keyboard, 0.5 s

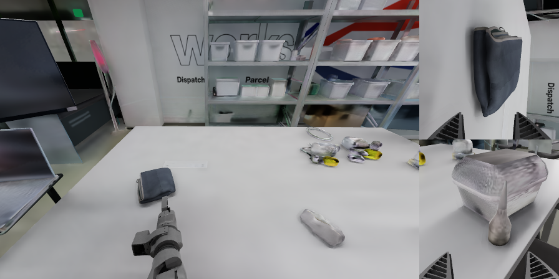R 768 559 156, 73 46 51, 57 0 -82, 81. L -185 565 415, -28 37 89, -11 -93 36, 56. Base. Camera 639, 0 50 86, 100 0 0

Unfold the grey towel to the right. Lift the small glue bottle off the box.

R> d27 f8 s10 e3 x1
